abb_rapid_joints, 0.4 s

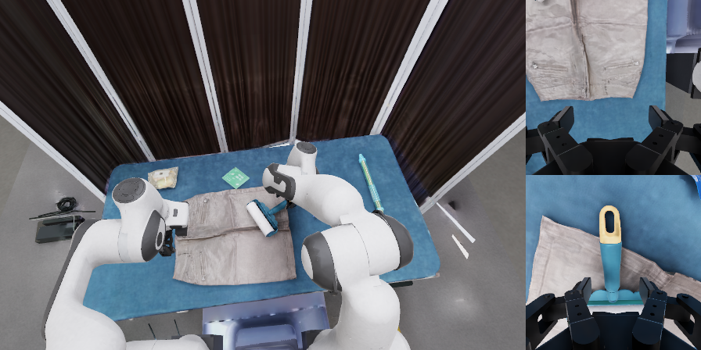R joints 9 22 1 -119 18 135 12, 547 -114 89, -13 21 -97, -87 -50 1, 55. L joints 0 -40 1 -152 1 113 44, 338 252 313, 1 1 -100, -100 -2 -1, 85. Camera 45 -36 1181, 50 0 -87, -4 -100 -2
T_ROB_R: MoveAbsJ [8.8,22.4,1.2,-119.5,18.2,135.3,11.6], vmax, fine, tool0;
T_ROB_R: g_MoveTo 55.5;
T_ROB_L: MoveAbsJ [-0.4,-39.9,1.0,-152.3,0.9,113.0,43.9], vmax, fine, tool0;
T_ROB_L: g_MoveTo 84.9;

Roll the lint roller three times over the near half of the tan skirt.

T_ROB_R: MoveAbsJ [8.7,24.1,1.6,-118.9,18.6,136.5,11.2], vmax, fine, tool0;
T_ROB_R: g_MoveTo 55.0;
